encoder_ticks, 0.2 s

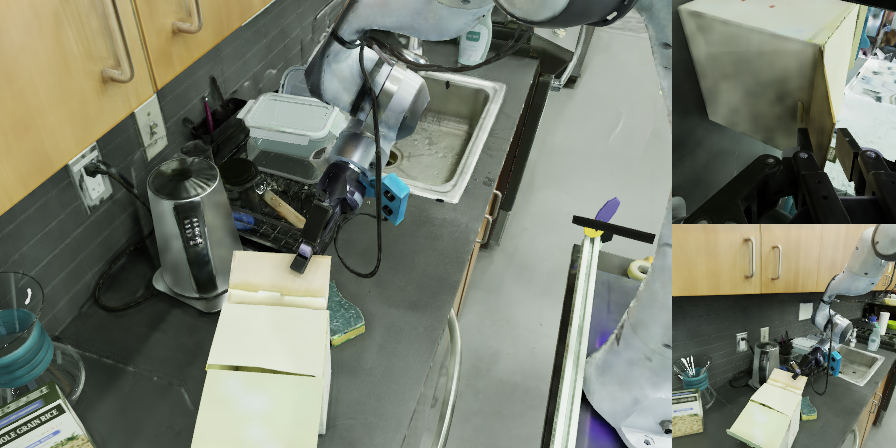R joints 10 30 -34 -127 76 96 -78, 489 29 182, 13 89 -44, -11 45 89, 26. Camera 241 528 801, 26 -67 -69, -93 -36 0
2158,2395,1666,601,2913,3138,1156,26

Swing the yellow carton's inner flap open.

2151,2391,1661,604,2902,3131,1159,32
